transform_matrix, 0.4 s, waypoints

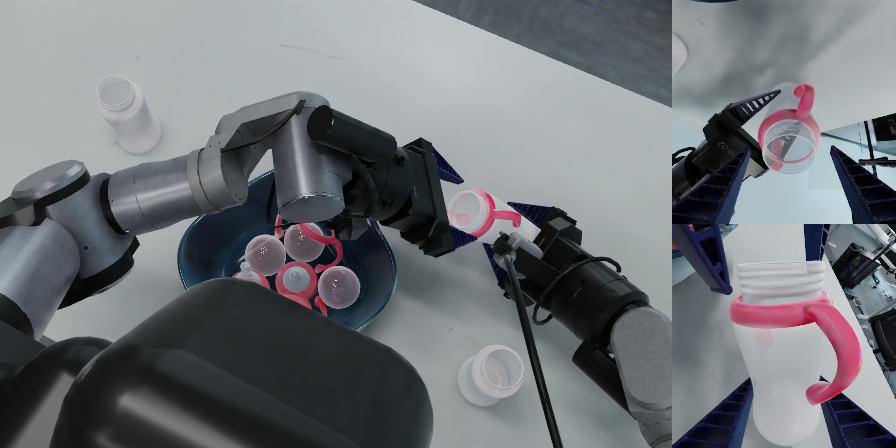R 467 -128 83, 41 74 -53, 87 -16 46, 60. L 437 -72 157, 32 -57 -76, 83 56 -7, 79. Camera 90 -62 1037, 28 14 -95, 44 -90 0
right matrix: -0.255 0.875 0.413 0.467 0.652 -0.160 0.741 -0.128 0.715 0.458 -0.529 0.083; gripper: 0.060
left matrix: -0.463 0.826 0.320 0.437 0.604 0.559 -0.568 -0.072 -0.648 -0.070 -0.758 0.157; gripper: 0.079

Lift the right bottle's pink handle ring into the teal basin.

right matrix: -0.256 0.874 0.412 0.468 0.651 -0.160 0.742 -0.128 0.715 0.458 -0.529 0.083; gripper: 0.020
left matrix: -0.463 0.826 0.322 0.441 0.605 0.559 -0.567 -0.080 -0.648 -0.068 -0.758 0.147; gripper: 0.080
